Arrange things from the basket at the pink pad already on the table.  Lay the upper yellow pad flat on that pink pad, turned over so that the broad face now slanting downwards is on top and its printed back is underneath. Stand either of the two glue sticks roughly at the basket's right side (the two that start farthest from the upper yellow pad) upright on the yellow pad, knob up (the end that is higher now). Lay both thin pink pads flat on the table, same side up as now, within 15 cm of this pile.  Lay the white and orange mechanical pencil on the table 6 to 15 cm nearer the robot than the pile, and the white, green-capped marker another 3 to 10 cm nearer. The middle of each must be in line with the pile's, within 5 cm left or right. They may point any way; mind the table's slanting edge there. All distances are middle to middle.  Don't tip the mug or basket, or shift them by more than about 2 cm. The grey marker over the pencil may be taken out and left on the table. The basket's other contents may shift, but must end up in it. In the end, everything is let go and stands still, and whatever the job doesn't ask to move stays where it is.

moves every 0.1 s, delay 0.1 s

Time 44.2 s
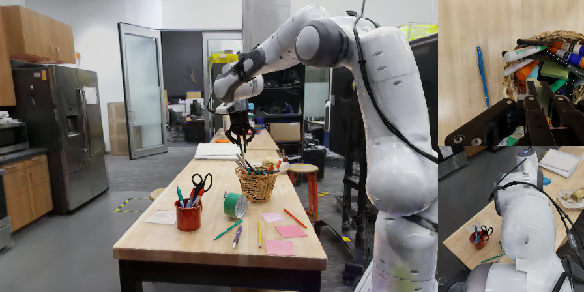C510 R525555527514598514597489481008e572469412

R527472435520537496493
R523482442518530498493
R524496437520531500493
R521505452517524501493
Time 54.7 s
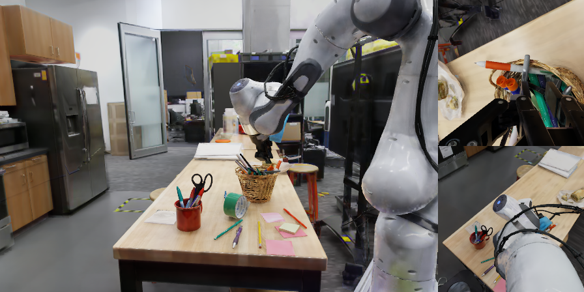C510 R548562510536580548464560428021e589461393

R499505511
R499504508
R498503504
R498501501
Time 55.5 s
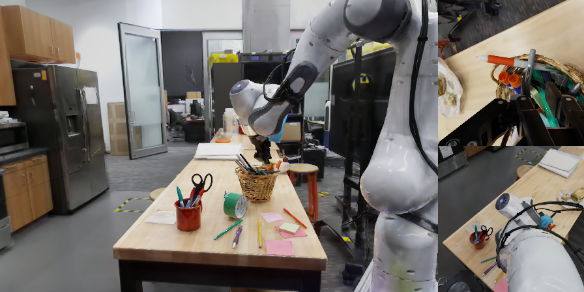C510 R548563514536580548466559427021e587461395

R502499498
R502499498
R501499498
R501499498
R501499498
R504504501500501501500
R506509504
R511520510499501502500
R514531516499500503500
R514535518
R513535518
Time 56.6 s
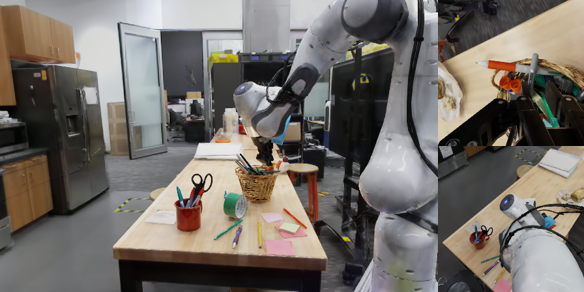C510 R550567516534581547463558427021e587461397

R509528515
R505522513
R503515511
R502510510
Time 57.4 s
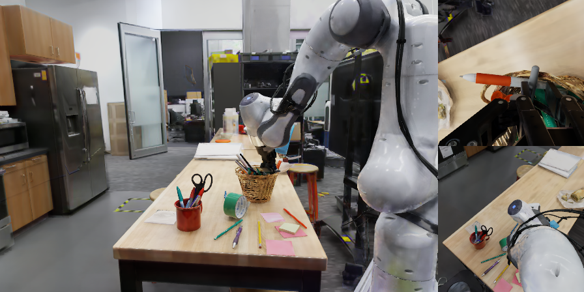C510 R554576519533583546463556426021e584463402

R500503507
R499503505
R499502503
R498501501
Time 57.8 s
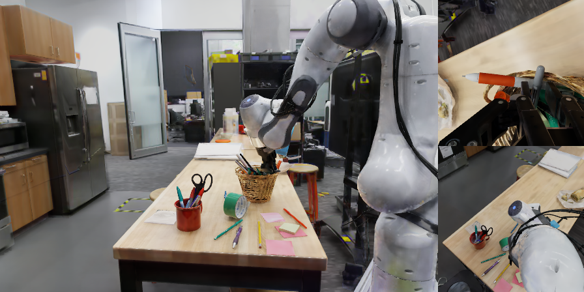C510 R554577521534582547464557427021e584463403

hold
hold
R499499499
hold
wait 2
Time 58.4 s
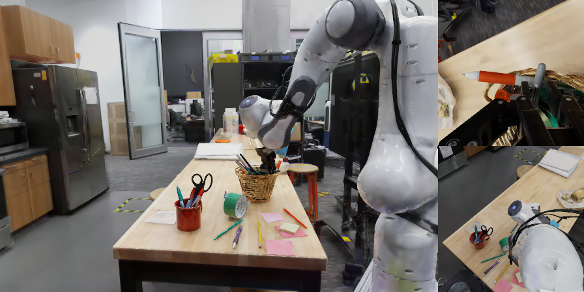C510 R554577521534581547464558427021e583464404

hold
hold
hold
R501499499500501500479
R501499499500500500479
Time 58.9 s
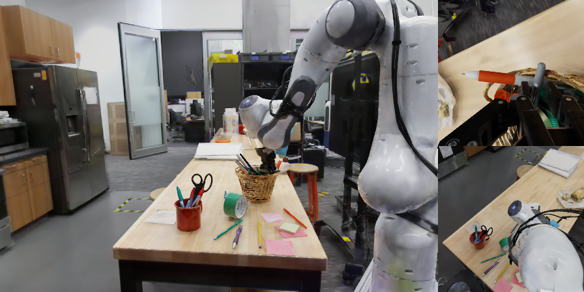C510 R554577521534581547464558427018e583464404

R501499499500500500483
R501499498500500500492
R500500498499500500492
R500500498499500500492
R500500498
R500500498
R500500498
R500500498
R500496497
R499492497
R498479496
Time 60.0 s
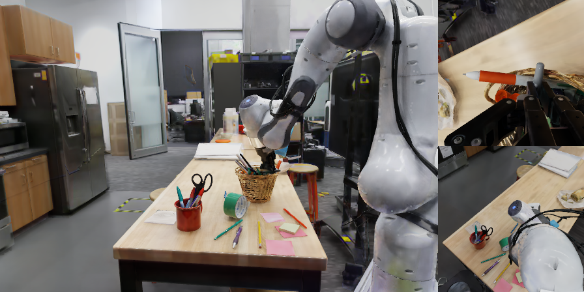C510 R554576521533581547463558427008e584463403

R497467496
R498462496
R498463497
R500475497
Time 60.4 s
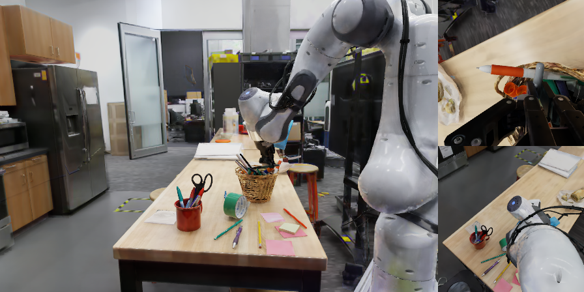C510 R552568521533582548462558427008e586462400

R501486498
R501495499
R501499499
hold
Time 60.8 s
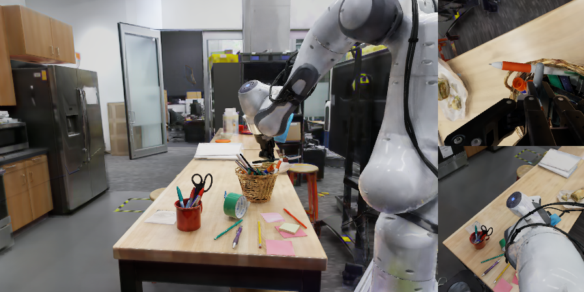C510 R552564520533581548462558427008e587462398

hold
hold
R500498501
R501499502
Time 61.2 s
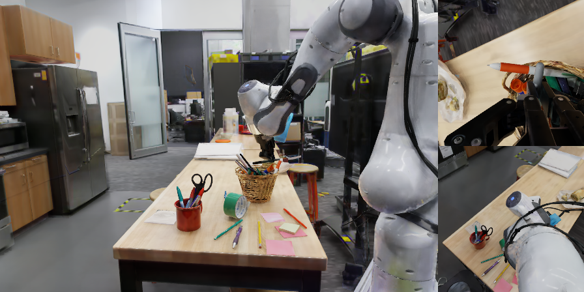C510 R552564520533582547463557426008e587462398

R501499502
R501500502
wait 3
R503498505
R504494508500500501493
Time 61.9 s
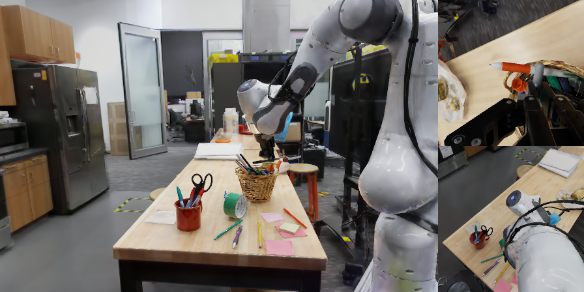C510 R553564520534582547463557426008e587462398

R512485522498500506493
R518477534495500510493
R529477554492499517493
R535480571490499522493
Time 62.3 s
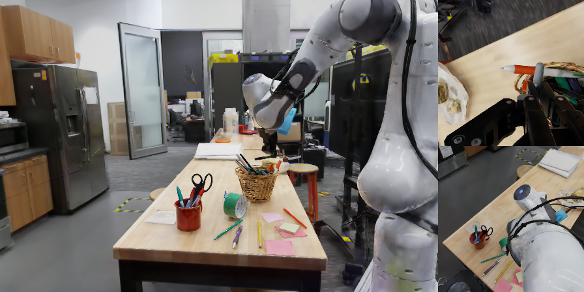C510 R557559526527587541458549423008e588462400

R537504579489498526493
R536526583489499526493
R528556574489499525493
R522576565489499523493
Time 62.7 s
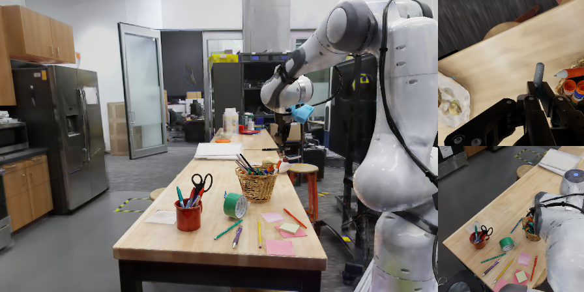C510 R567559541502596528448525418008e587465410

R513589549489499520493
R508593537489499517493
R504584526493500511493
R502574519496500506493
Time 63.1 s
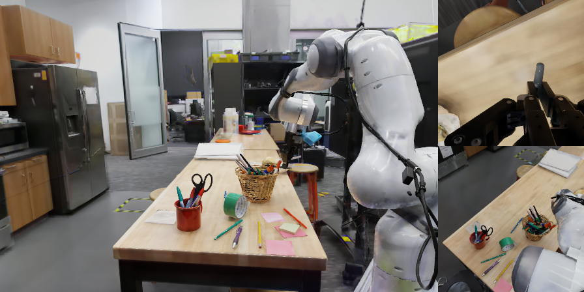C510 R572584553481597517446504416008e584477431

R501553514
R501537512
R503520512503501500493
R505511510503501499493
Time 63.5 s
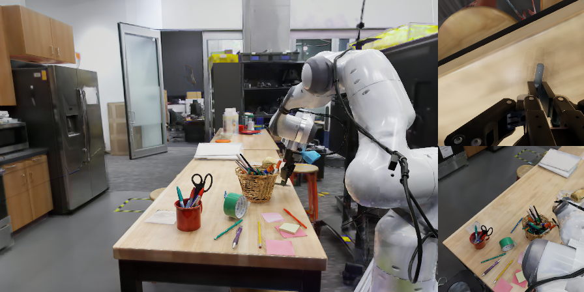C510 R571603555476596511447497415008e584486442

R507504509503502499493
R507501509503502499493
R507501508503502499514
R507501508503502499506
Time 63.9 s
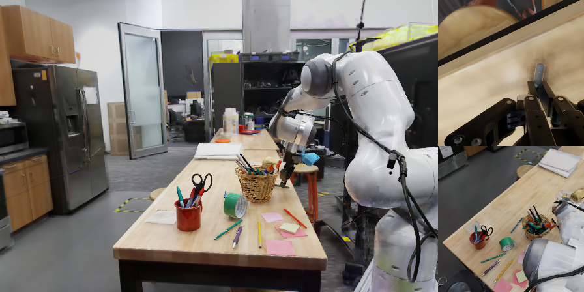C510 R571604555475596512447497415008e584487443

R507502507503502499506
R507502507503502498500
R506502505502501498500
R504503503
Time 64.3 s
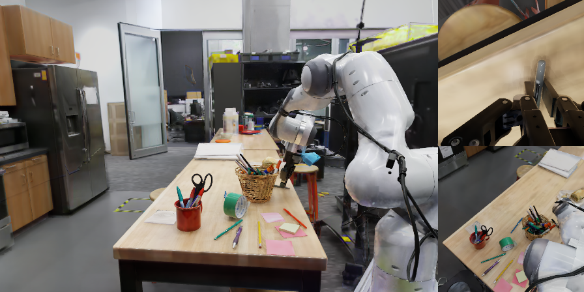C510 R572604557476596514446498416014e584487443

R503503501
R503503500
R502503499
R502503499
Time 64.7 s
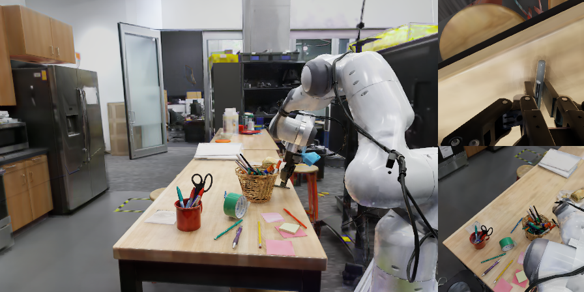C510 R572604557476596515446499416015e584487443

R502503499
R502503499
R502502499
R502502499
R502502499
R502502499
R502502499
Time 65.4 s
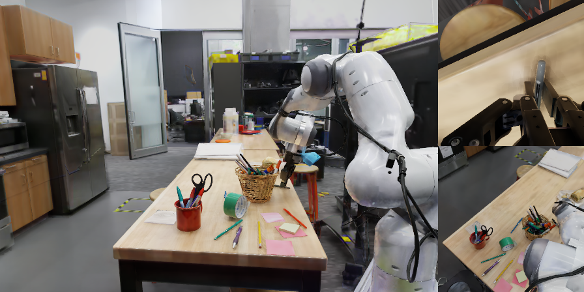C510 R572604557477596515446500416014e584487443

R502502499
R502502499
hold
R498495501
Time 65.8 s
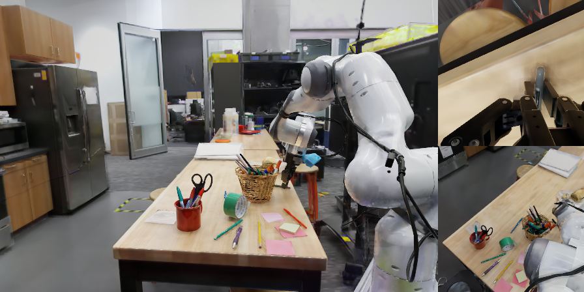C510 R573605557478596514446500416015e584488443

R497496500
R497496500
R497496500
R497492500501500501513
R497488500501500501513
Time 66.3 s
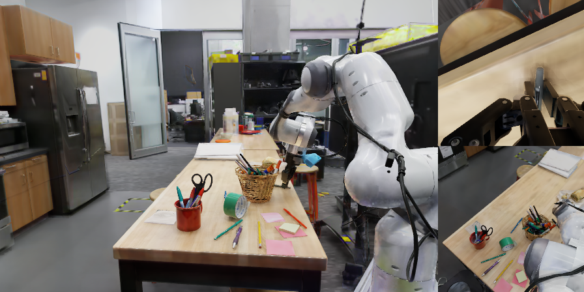C510 R573605557478596514446500416017e585488443

R502475497500503501510
R506462493500505502500
R520448480500517503500
R533440465499527504500
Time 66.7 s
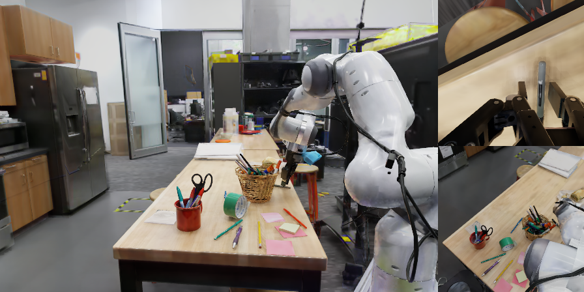C510 R575599559478596517440501420028e585484440

R538434447498541507500
R537430435498551509500
R521426427499557512500
R506427425499557514500
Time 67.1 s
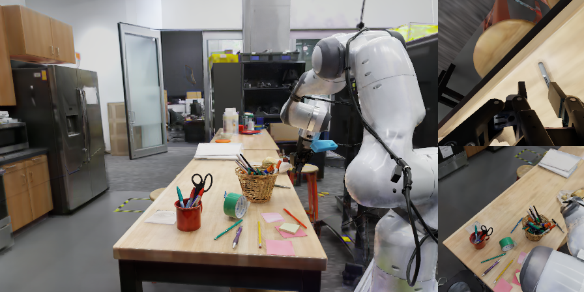C510 R587584551481595525414496449028e588474428

R495445436500542512500
R480453442501539513500
R480469455501529510500
R473470458501532511500
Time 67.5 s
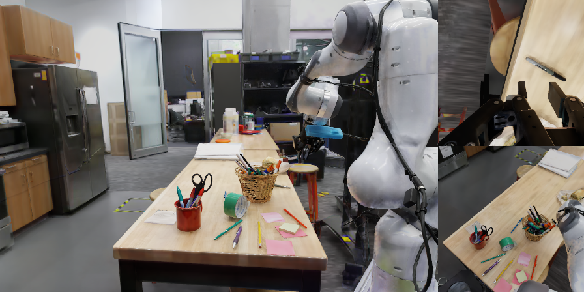C510 R587566538485593533401486494028e592464407

R476475465501526510500
R461475467501526510500
R447476468501526510500
R447483473501519508500
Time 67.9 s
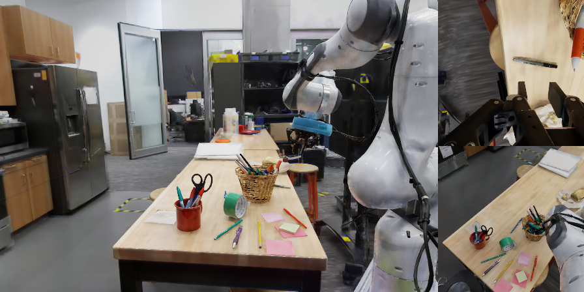C510 R576557530487591539406476525028e594461395

R454489478501512506500
R476496484500506503500
R493499489500503502500
R501500492
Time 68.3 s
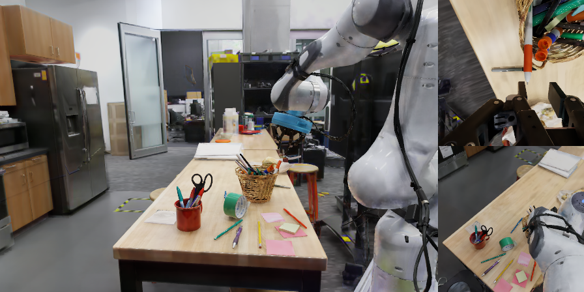C510 R564555526487590541410472533028e593460391

R503499492
R503499492
R503499492
R502499493
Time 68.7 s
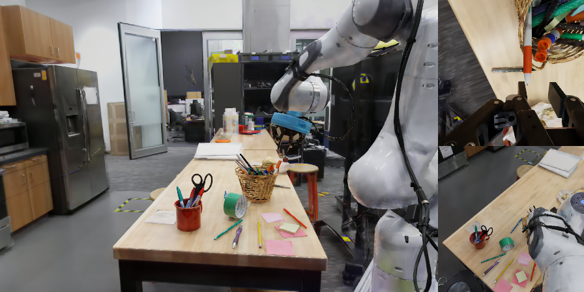C510 R564555526487590541410472534028e593460390

R501498494
R500499496
R499499498
hold
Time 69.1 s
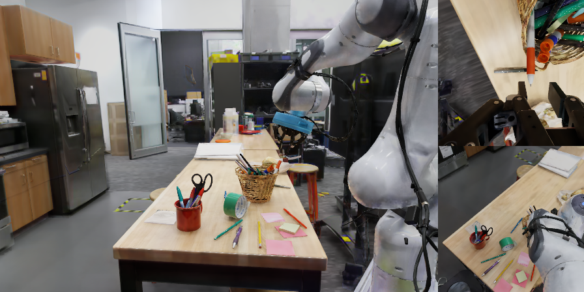C510 R565555524487590542411471534028e594460389

R498501501
R499501501
hold
hold
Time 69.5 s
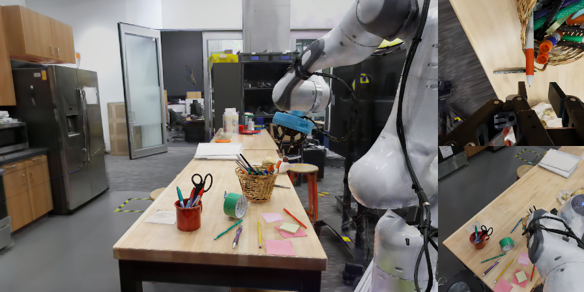C510 R564555524487590542411471534028e594460389

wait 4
R498507504
R497512507499501499500
R495524513
R493533520
R493534522
R493532523
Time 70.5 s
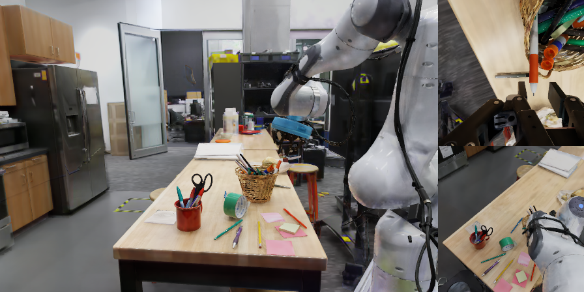C510 R564562526488591540410473535028e592461394

R494524520
R495516518
R496509515
R496504513
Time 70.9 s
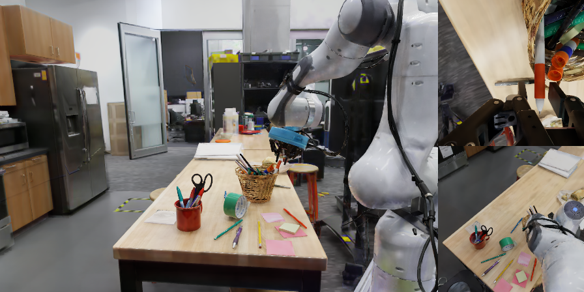C510 R563570529489591540411473536028e590462400

R497501511
R497500509
R498499508
R498499507
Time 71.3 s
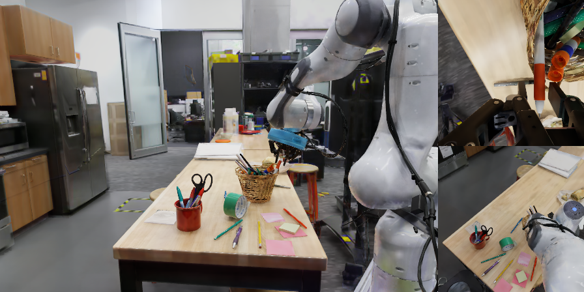C510 R562570530488591540411472536028e589462402

R498499507
R498499507
R498499507
R499500505
R500500503
hold
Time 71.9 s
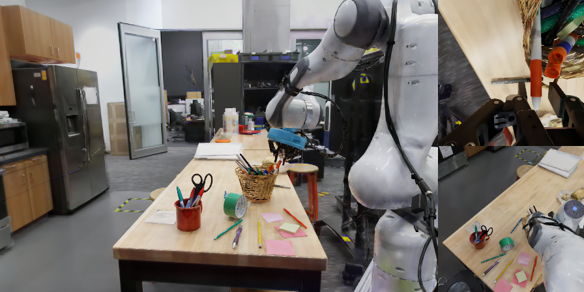C510 R562570531488590541411472536028e589462403

hold
hold
hold
R500500499500500500473
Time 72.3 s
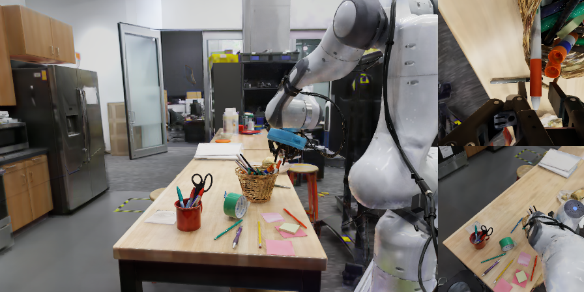C510 R562570532488590541411472535028e589463403

R500500499500500500473
R500500499500500500476
R500500499500500500485
R500500499500500500490
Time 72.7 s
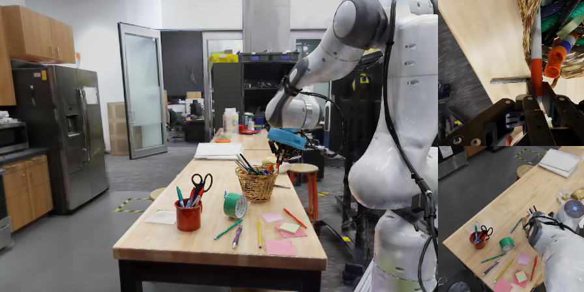C510 R562570532488590541411472535010e589463403

R500500499500500500490
R500500499500500500491
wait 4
R501497500
R502494501
R506484506
R510474511
R514459516
R517449517
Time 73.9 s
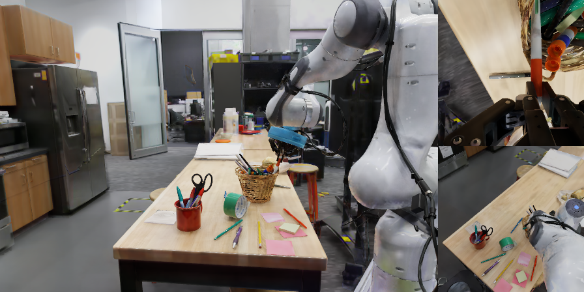C510 R563567534488590542411471535010e589462403

R515452512
R513459507497500499490
R509475501497500499490
R507488498497500499490
